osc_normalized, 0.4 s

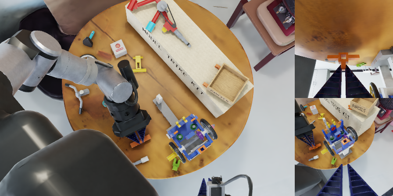R 249 -191 219, 42 55 -72, 78 -62 -2, 13. L 190 28 47, -15 -55 -82, 96 -27 0, 9. Camera 166 -33 1312, 11 12 -99, 74 -67 0

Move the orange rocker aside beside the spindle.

[0.000, 0.000, 0.000, 0.000, 0.000, 0.000, 0.74, -0.005, -0.002, -0.050, 0.000, 0.000, 0.000, 1.00]
